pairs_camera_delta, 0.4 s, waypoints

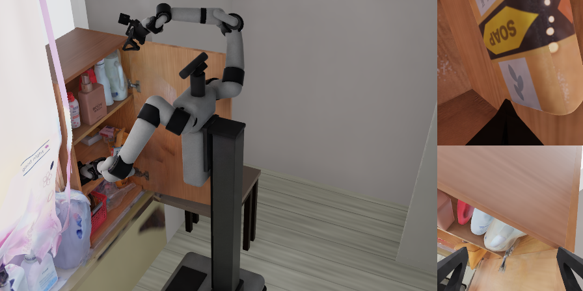R -397 -451 2347, -73 35 58, 6 -82 57, 89. L -670 153 2470, -67 33 67, 50 86 8, 0. Camera 1545, 0 -83 -56

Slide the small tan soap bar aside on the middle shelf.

R: grip=-1 | L: position x=+25 y=-9 z=+24 rotation rx=+1.1 ry=+7.6 rz=+4.9
